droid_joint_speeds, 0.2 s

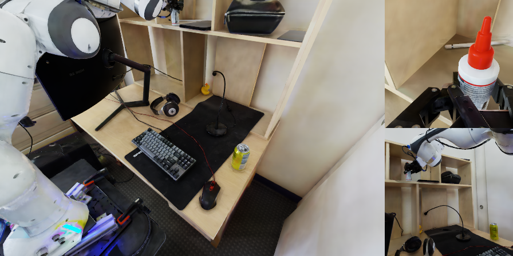R joints 8 38 10 -60 21 161 148, 904 228 555, 83 39 -40, 44 -90 1, 41. Camera 94 -467 628, 61 44 -65, 58 -81 -1

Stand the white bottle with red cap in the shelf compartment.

[-0.02, -0.03, 0.06, -0.17, 0.07, 0.18, -0.09, 0.99]
